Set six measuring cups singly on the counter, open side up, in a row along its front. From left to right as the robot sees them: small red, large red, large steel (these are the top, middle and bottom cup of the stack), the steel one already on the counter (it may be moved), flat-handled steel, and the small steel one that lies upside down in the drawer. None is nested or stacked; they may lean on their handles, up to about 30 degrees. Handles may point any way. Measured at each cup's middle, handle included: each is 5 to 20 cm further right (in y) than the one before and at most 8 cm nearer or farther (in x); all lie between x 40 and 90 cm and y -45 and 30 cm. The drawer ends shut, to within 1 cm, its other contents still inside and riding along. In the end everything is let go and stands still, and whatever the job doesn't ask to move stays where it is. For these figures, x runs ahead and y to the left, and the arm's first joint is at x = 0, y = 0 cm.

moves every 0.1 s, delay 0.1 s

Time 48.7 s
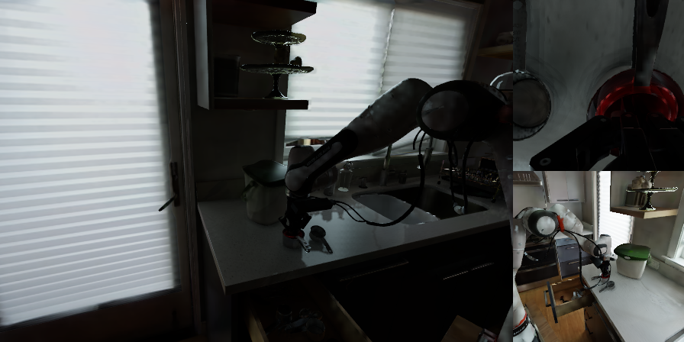C517 R538629458500600500407500464007e601504376

R499501500500500500540
R499501500500501500540
R499501500500501500540
R499501499500501500540
R499485500500500500540
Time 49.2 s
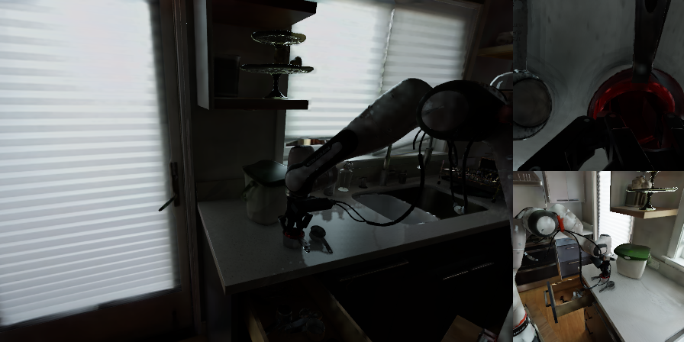C517 R538629458500600500407500464029e601504376

R499470500500500500540
R498452500500500500540
R499439498499500499540
R490445494500500500540
R482457490501500500540
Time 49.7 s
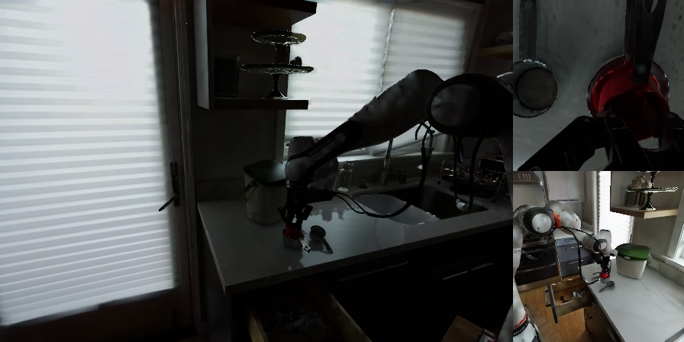C517 R537619459500600501407500464029e603501373

R463478483504500501540
R448493477506500502540
R432502473508500502540
R423506473510500504540
R418511473512500505540
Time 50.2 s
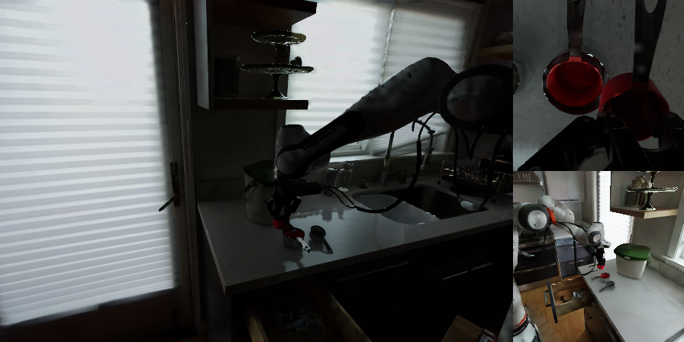C517 R522611451498600508406501465029e601499367

R417514476512500505540
R425525481513500505540
R432535487514500506540
R451542496513500505540
R467545503510500504540
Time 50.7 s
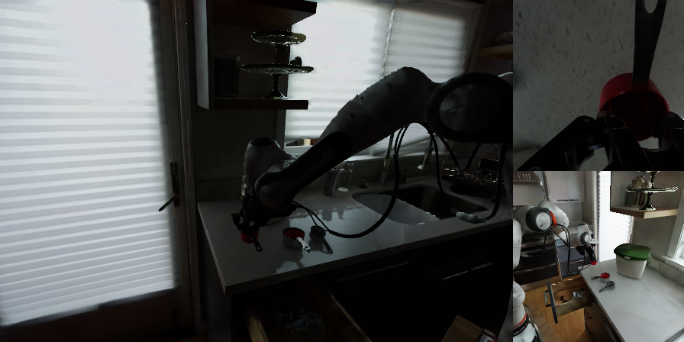C517 R495617438491596525407501464029e591503365

R481538508506501503540
R489530511504501502540
R493517511502500501540
R493507510502500501540
R492501508501500501540
